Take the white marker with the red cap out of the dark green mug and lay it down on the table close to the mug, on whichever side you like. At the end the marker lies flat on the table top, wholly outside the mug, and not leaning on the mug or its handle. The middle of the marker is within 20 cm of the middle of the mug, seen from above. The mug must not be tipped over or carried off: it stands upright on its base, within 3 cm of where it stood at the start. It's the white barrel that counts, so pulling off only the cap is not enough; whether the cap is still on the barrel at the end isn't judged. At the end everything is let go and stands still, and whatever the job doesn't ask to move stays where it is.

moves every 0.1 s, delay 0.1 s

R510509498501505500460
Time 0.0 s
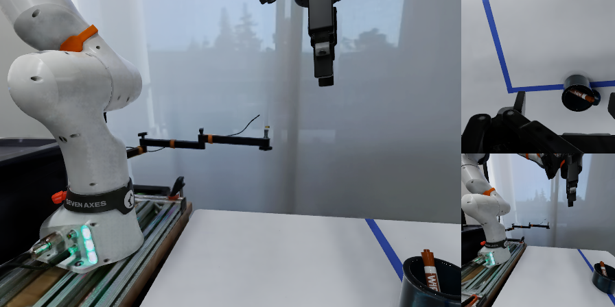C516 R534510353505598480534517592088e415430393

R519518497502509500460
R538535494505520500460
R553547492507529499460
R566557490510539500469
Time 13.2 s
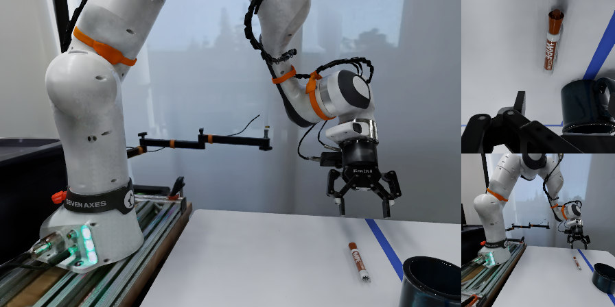C516 R573583391491581442599499484088e491451404

R496497501
R498499499
hold
R501501499
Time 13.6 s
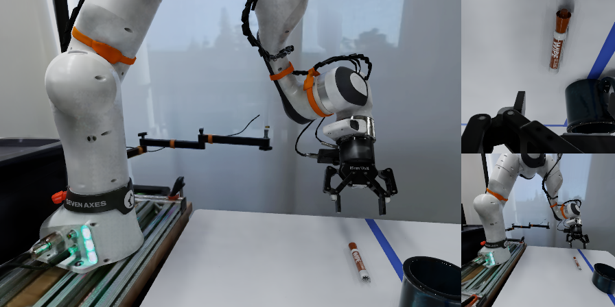C516 R571582391491581443599500484088e490449404

R502502500
R502502501
R502502501
R502501501
R502501500
R502501500
R502501500
R502501500
R502501500
R502501500
R502501500
R502501500
R502501500
R502501500
R502501500
R502501500
hold
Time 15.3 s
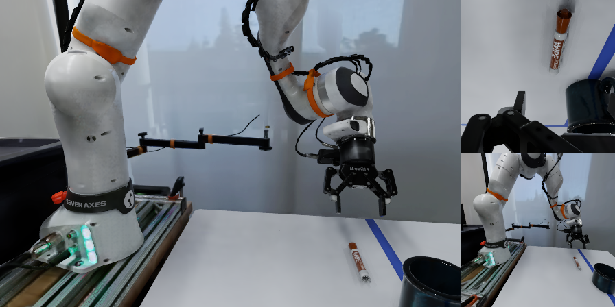C516 R571582391490581443599500484088e490450404

done
